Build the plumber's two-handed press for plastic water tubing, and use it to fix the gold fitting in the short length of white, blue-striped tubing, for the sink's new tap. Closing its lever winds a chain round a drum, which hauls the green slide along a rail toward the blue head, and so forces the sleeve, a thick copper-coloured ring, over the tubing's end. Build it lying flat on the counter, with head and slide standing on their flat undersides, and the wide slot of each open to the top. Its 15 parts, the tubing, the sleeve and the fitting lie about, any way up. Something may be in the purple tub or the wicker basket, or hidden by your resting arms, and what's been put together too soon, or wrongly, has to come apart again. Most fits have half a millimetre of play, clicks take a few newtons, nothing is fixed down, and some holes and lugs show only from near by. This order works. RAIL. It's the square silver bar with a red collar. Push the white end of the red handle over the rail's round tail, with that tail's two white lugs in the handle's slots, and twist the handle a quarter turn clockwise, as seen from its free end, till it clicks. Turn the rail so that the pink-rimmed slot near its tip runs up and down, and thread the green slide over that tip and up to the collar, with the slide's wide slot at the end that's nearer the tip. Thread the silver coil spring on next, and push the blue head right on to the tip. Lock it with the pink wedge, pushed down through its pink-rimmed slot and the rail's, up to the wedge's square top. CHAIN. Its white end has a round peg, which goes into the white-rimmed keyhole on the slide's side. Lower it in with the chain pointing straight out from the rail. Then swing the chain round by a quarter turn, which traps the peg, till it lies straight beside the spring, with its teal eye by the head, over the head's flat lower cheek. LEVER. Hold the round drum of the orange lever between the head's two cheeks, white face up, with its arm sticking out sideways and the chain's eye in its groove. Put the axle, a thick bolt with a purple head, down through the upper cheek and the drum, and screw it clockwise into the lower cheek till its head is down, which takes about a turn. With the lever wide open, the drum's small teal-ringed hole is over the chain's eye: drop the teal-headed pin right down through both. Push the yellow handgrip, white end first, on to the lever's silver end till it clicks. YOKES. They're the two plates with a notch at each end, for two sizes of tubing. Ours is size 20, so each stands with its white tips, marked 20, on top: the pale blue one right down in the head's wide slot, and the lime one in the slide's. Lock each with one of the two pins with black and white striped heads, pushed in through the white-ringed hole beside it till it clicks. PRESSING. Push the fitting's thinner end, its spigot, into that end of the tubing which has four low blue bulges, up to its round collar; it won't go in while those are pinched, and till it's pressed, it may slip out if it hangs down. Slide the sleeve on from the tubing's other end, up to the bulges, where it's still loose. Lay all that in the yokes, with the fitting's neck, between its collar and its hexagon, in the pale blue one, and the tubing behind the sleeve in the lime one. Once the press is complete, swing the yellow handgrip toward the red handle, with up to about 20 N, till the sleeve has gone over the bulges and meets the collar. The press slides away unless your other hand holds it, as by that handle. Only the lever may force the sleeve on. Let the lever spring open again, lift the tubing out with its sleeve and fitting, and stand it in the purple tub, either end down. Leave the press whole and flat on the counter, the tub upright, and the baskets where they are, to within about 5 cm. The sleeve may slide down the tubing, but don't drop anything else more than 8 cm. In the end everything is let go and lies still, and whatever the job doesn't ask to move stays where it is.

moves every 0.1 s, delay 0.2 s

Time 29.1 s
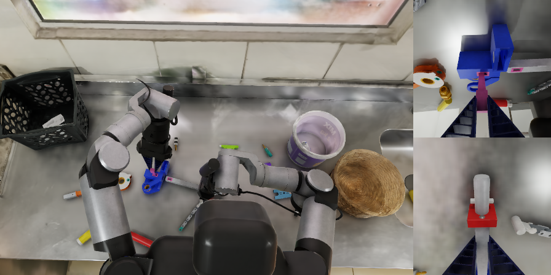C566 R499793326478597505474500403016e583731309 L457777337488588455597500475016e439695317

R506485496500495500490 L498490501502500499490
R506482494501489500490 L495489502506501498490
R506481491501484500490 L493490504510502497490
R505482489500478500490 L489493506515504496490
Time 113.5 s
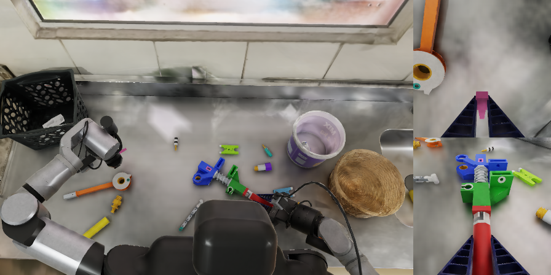C566 R549791317423543547553501585024e623733226 L418780354482597518452476584015e394699285

L508491508502529517490
L512492510503530517490e502507505
L516492511504530516490e502508505
L520493511504529515490
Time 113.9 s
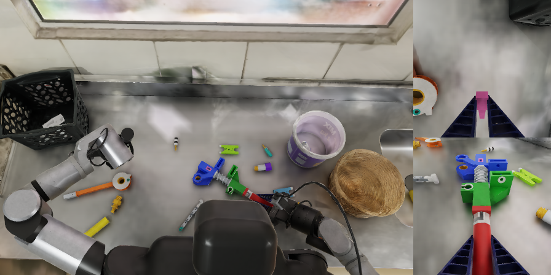C566 R549791317423543547553501585024e623733226 L420776358469589533499465594015e396700287

L525492512505530515490
L529493512505530515490
L535494510506530514490
L539494509507530513490
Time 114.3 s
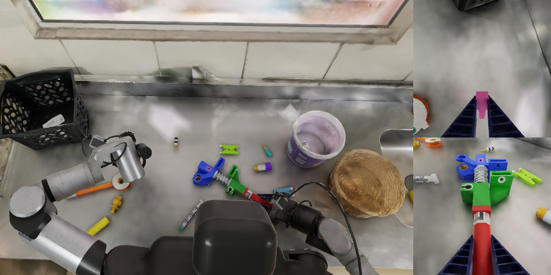C566 R549791317423543547553501585024e623733226 L430773363469578554546463581015e397702290

L545495507508530513490
L549495505509530513490
L554496500509530512490
L556496497510530511490e506521506
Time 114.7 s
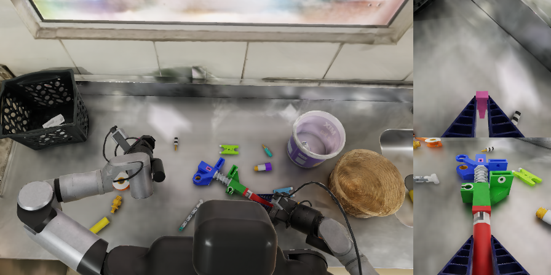C566 R549791317423543547553501585024e623733226 L448770366483565574582468547015e399706293

L560497492512530511490e507526505
L561499487513529509490
L563501480513528508490
L562501476514527508490
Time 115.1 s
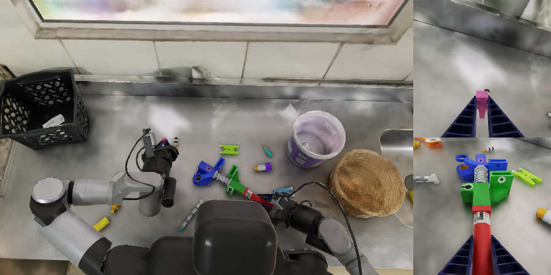C566 R549791317423543547553501585024e623733226 L470768364506551586597476507015e402713296

L559505471514526506490
L554507470514523505490e507534494
L541510473511518504490e506531492
L532509478509514502490
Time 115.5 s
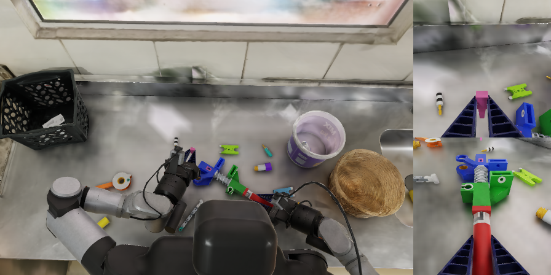C566 R549791317423543547553501585024e623733226 L498767352540530586591491461015e407724297

L519508486506509502490
L512508490504505501490
L504504496
L501504499
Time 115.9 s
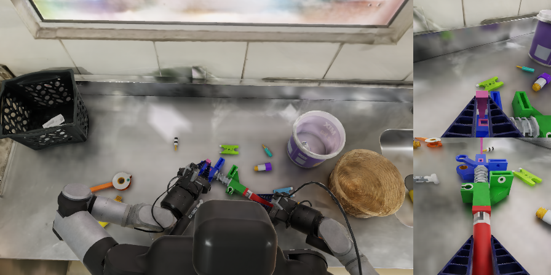C566 R549791317423543547553501585024e623733226 L508770345552522582585497447015e409732295

L499501501
hold
hold
L498502500
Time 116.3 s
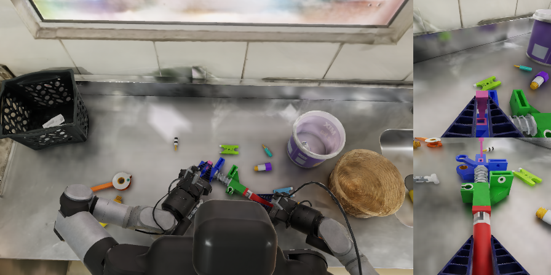C566 R549791317423543547553501585024e623733226 L508771345553522582584497446015e409733295

L498503500
L497505500
L497506500499500500490
L497507500
L498506501
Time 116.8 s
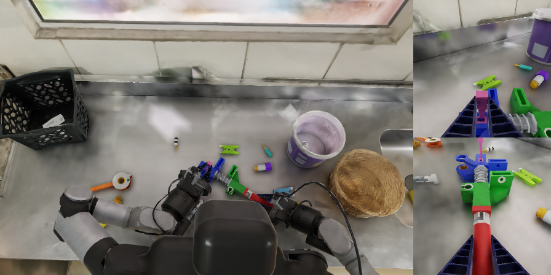C566 R549791317423543547553501585024e623733226 L508772344553522582584497446015e409734294

L499506501
L499505501
L500505500
L500506500
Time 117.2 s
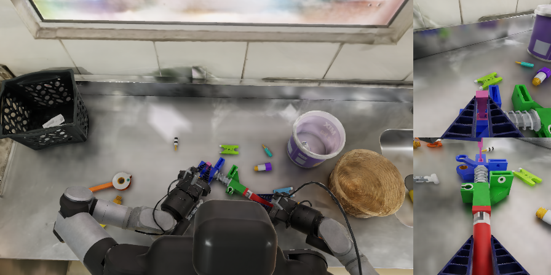C566 R549791317423543547553501585024e623733226 L507774345553523582584497446015e409734294

L500505500
L499504500
hold
hold
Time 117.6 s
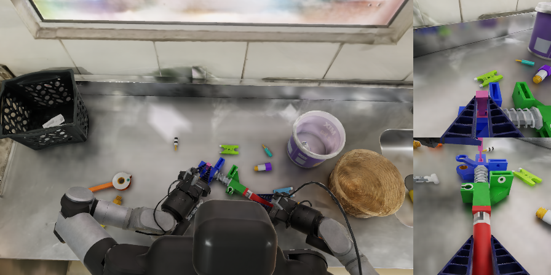C566 R549791317423543547553501585024e623733226 L507776345553523582584497446015e409735293

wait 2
L500503500
L500505500
L500509500
L500511500
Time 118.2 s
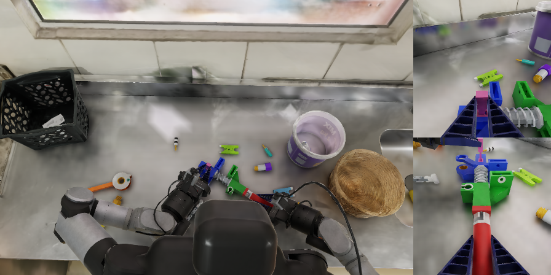C566 R549791317423543547553501585024e623733226 L507777345553523582584497446015e409736293

L499511500
L499510500
L500507500
L499505501
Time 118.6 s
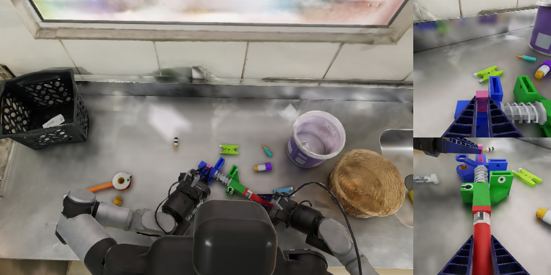C566 R549791317423543547553501585024e623733226 L507781344553522582584497446015e410737292

L499502501
hold
hold
hold
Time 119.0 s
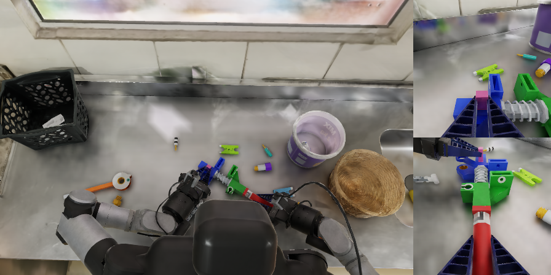C566 R549791317423543547553501585024e623733226 L508782345553522582584497446015e410738292

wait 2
L499501500500500500514
L500501500500500500514
L500501500500500500511
L501498500
L500495498
L499493496
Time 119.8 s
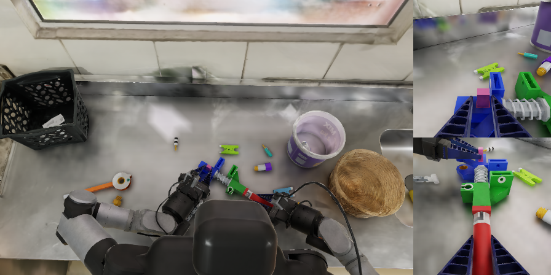C566 R549791317423543547553501585024e623733226 L507783345553523582584497446028e410738292

L495488495500499501500
L494484493
L494479494498499501500
L492477496497499502500
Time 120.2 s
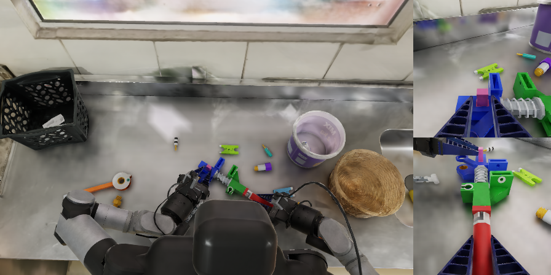C566 R549791317423543547553501585024e623733226 L506779342552524582585497447028e409736292

L493475501496498503500
L496485503498498502500
L501490502e499499499
hold
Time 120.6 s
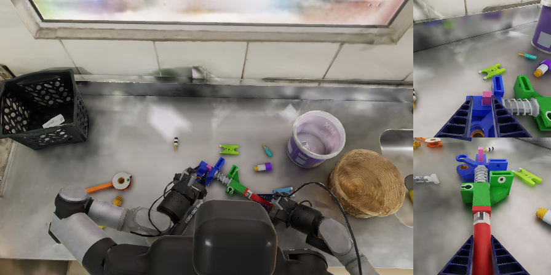C566 R549791317423543547553501585024e623733226 L503773341549530582586498449028e407731293

hold
hold
hold
L500499501499501501505
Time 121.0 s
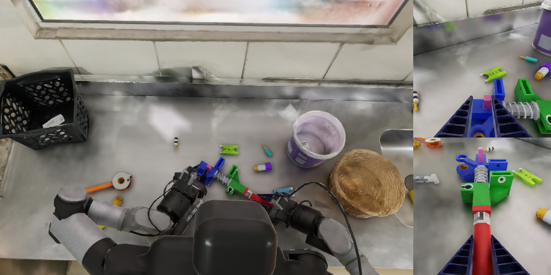C566 R549791317423543547553501585024e623733226 L503771342549530582586498449028e406730294

L500499501497501502505
L498498503495500503500
L498499503493500504500
L497498504491501506500
L497497504490502507500
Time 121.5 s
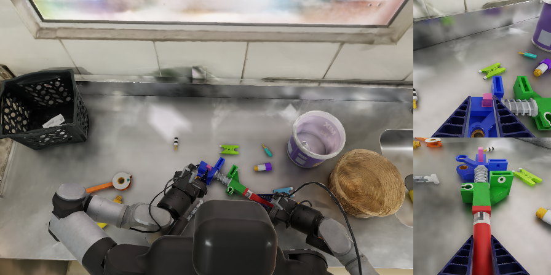C566 R549791317423543547553501585024e623733226 L503772342548538579586498449032e407726296

L498495505490502508500
L498496504488502508500
L499495505488501508500
L497495506489501508500
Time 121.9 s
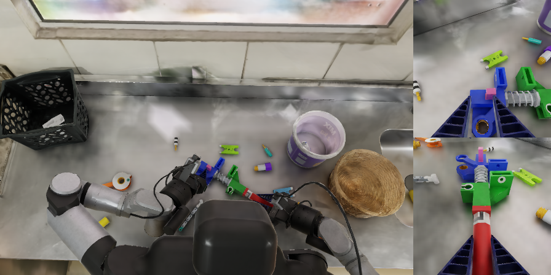C566 R549791317423543547553501585024e623733226 L502773342545555571585499447032e408717301

L498496505488502509500
L497496505486501509500
L498496504486501509500
L498497501485501509500e515486511
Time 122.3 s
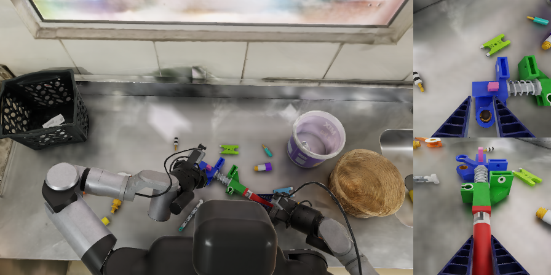C566 R549791317423543547553501585024e623733226 L500773343536576555584500445032e413704306

L498500495483501511500e520490513
L497502491481501512500
L498505480481502512500
L498508471482501511500
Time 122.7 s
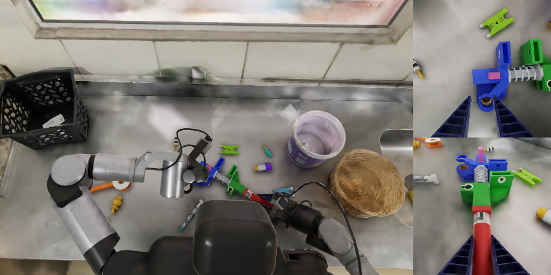C566 R549791317423543547553501585024e623733226 L498774339522592532582500442032e420699311

L500512458485501509500
L500515452488501508500
L501515452491502506500
L501513458495501503500
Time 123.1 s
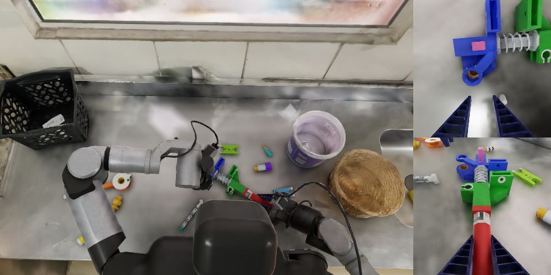C566 R549791317423543547553501585024e623733226 L497779324509599511581500442032e429699315

L500509469e504511502
L500507477e502510501
L501503488
L500501495
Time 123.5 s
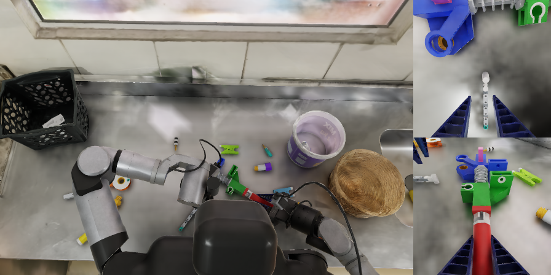C566 R549791317423543547553501585024e623733226 L498783311506600507581500441032e432702316

hold
hold
L499504499
L499508499
L499515499499501501500
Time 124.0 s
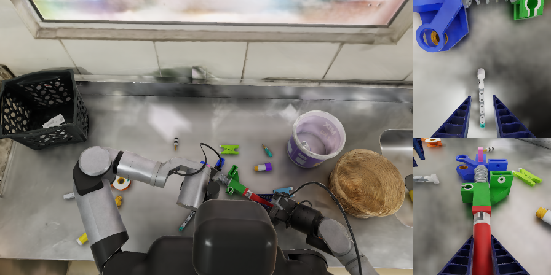C566 R549791317423543547553501585024e623733226 L497784310506600507581500441032e432703316

L500521499
L500522500
L500520500
L500513500
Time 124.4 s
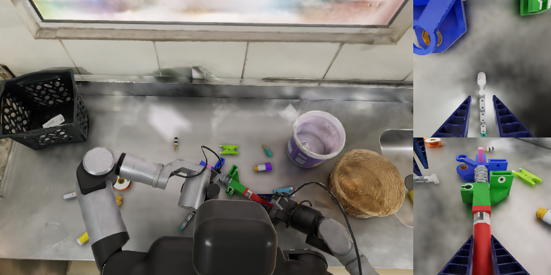C566 R549791317423543547553501585024e623733226 L497791310505600507580500440032e433707316

L500507499
L501503500
hold
hold
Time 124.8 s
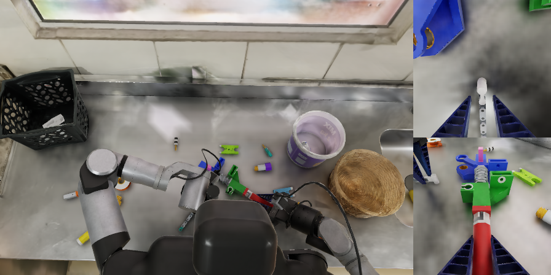C566 R549791317423543547553501585024e623733226 L497795310505600506580500440032e433709316

hold
L500500501500500500467
L500500501500500500467
L500500500500500500481
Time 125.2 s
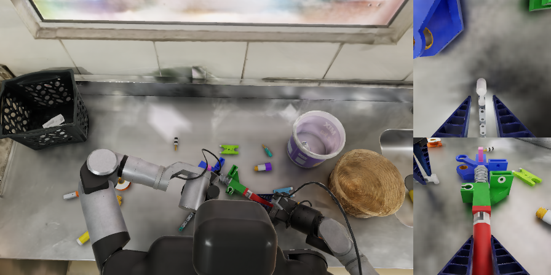C566 R549791317423543547553501585024e623733226 L497795310505600506580500440019e433709316

L500500500500500500492
L500500500500500500492
L500500500500500500492
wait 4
L500496500
L500492500
L502485502
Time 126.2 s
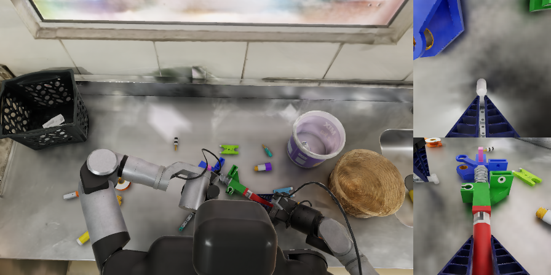C566 R549791317423543547553501585024e623733226 L497795310505600506580500440009e434709316

L504480504
L515476508500498500492
L524474512499497501492
L537479517499497501492
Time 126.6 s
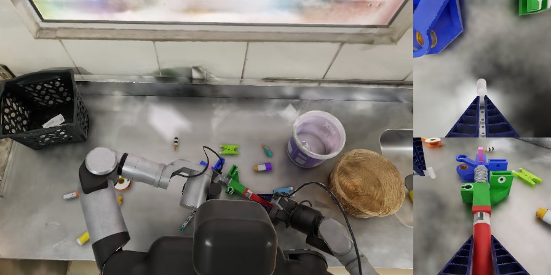C566 R549791317423543547553501585024e623733226 L500788310504600505581499441009e438706317

L545486521499496501492
L543493519498496501492
L537497518498496501492
L525500513499497501492
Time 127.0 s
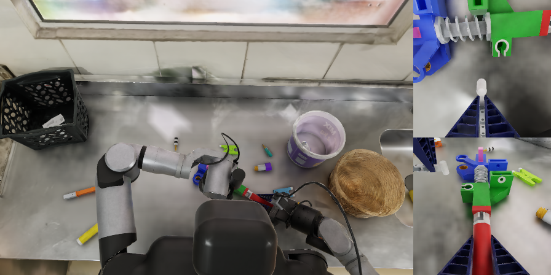C566 R549791317423543547553501585024e623733226 L514783315503600503583499444009e450704319

L517501509
L507501504
L502500502
hold
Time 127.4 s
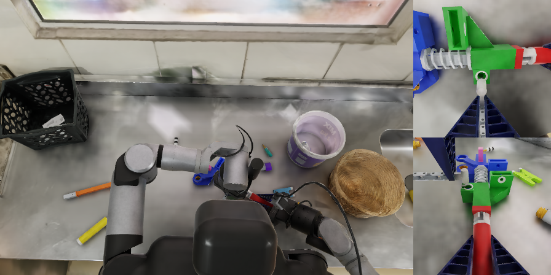C566 R549791317423543547553501585024e623733226 L524783319502600501585499447009e460705319

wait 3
L499501501
L499503501501500501492
L499505501
L500506500
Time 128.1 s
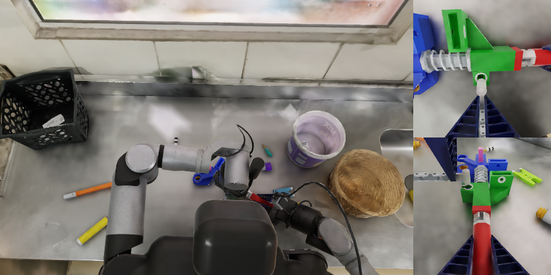C566 R549791317423543547553501585024e623733226 L524783320501600502585500447009e461705319

L500505500
L500506499
L500505500
L500504500
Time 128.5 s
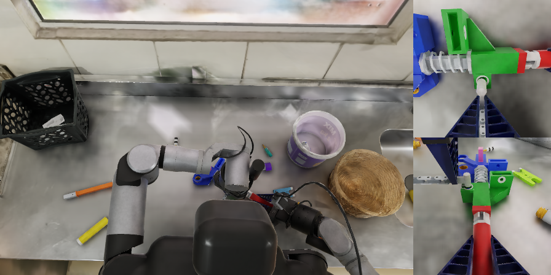C566 R549791317423543547553501585024e623733226 L524785320501600502585501447009e461706319

L500502500
hold
hold
hold
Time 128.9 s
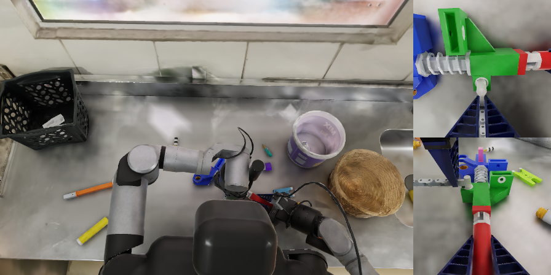C566 R549791317423543547553501585024e623733226 L524786320501600502585500447009e461706319

L500503500
L500505500
L500509500
L499511500
L499511500
L500510500
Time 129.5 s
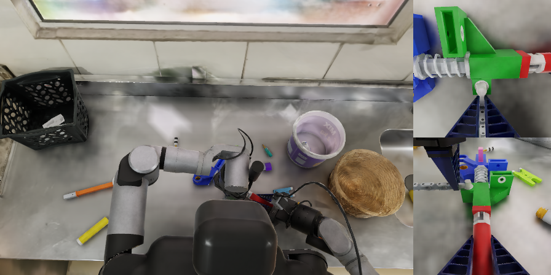C566 R549791317423543547553501585024e623733226 L524789320501600502585500447009e462708319

L500507500
L500505500
L500502500
hold
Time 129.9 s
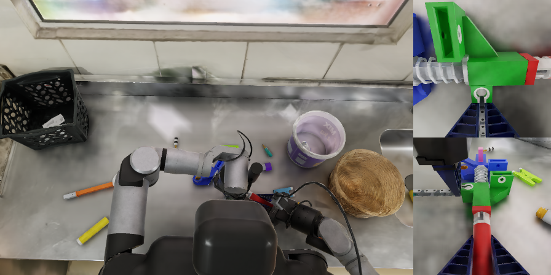C566 R549791317423543547553501585024e623733226 L524792320501600502585500447009e462709319

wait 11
L500501500500500500514
L500500500500500500509
L500500500500500500506
hold
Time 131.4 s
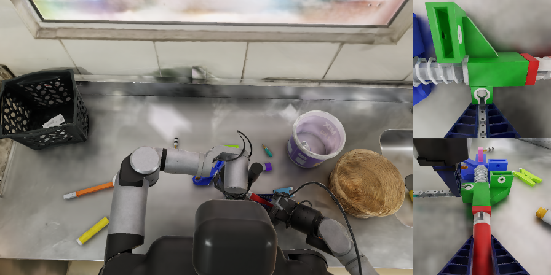C566 R549791317423543547553501585024e623733226 L524792320501600502585501447018e462709319

L498499496
L496499493
L492498488
L490498485
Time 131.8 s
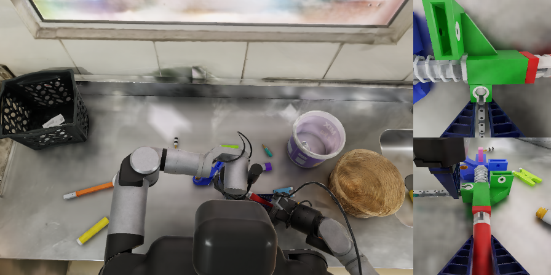C566 R549791317423543547553501585024e623733226 L523792318501600502585500447017e461709319

L489498483
L489498483
L491498487
L493499490
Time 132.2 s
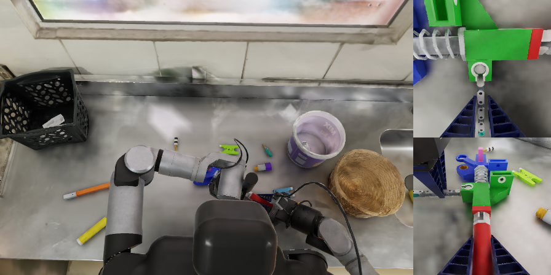C566 R549791317423543547553501585024e623733226 L519791312501600502585500447017e458709319

L495499496
L497499499
L498500501
hold
